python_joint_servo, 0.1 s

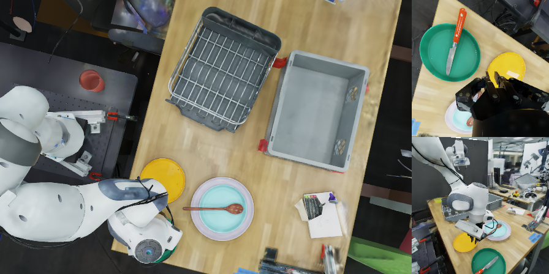R joints -23 18 -1 -141 8 150 -59, 402 -173 82, -12 11 -99, -44 89 15, 22. Camera 523 59 1207, -1 6 -100, 97 24 0
arm.servo_j([-0.393, 0.311, -0.024, -2.458, 0.136, 2.617, -1.023])
arm.gripper.move(0.022)

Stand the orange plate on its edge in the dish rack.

arm.servo_j([-0.414, 0.389, 0.017, -2.409, 0.182, 2.651, -1.079])
